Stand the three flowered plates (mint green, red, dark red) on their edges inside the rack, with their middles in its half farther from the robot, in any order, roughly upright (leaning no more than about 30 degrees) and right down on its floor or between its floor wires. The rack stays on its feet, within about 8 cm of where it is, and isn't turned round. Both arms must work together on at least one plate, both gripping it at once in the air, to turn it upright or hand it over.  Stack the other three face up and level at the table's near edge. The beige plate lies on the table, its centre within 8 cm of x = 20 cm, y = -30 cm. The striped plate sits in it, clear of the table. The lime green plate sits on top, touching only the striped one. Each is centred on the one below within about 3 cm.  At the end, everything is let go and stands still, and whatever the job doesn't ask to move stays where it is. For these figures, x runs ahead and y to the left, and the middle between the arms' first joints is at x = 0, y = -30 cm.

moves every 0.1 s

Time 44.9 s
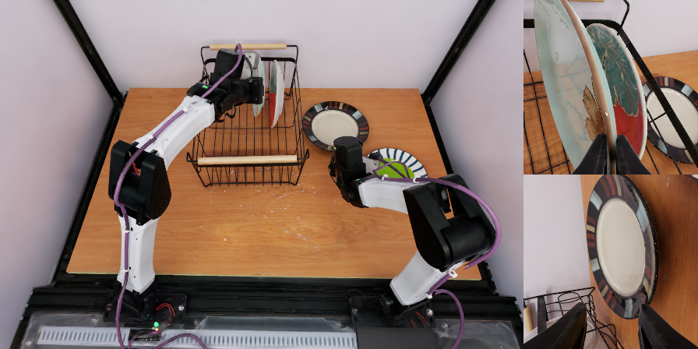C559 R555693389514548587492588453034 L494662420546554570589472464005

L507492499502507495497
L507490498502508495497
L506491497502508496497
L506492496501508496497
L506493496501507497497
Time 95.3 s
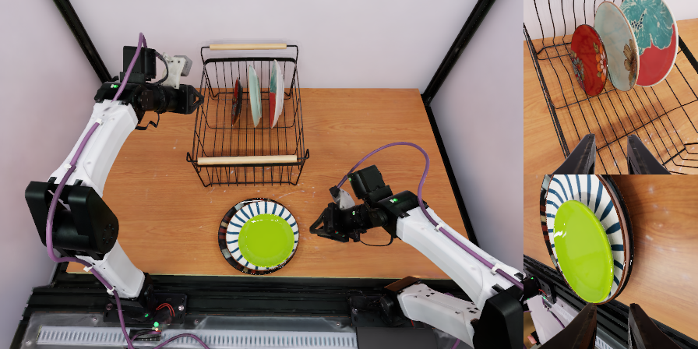C559 R528692322435576507576565491020 L455651398549563560587471460020

hold
hold
hold
hold
hold
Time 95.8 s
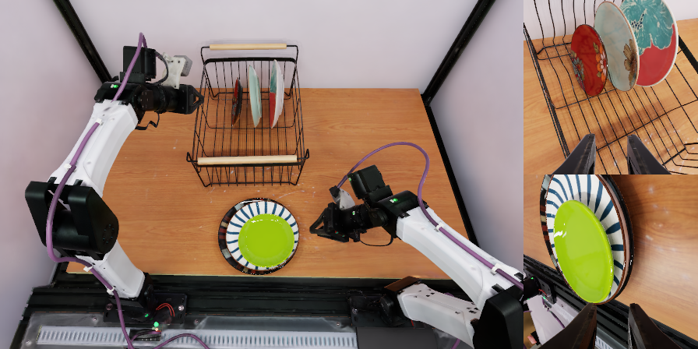C559 R528692322435576507576565491020 L455651398549563560587471460020

done
